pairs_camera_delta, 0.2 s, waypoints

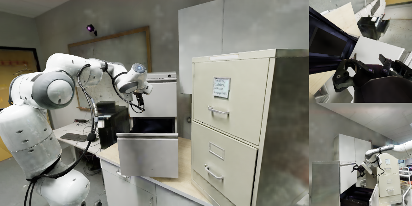R -121 -24 1072, -12 45 88, -39 -84 38, 83. Camera 738, -5 -97 -24

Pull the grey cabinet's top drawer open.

position x=+41 y=-46 z=+7 rotation rx=+11.8 ry=+9.2 rz=+9.9 grip=-1
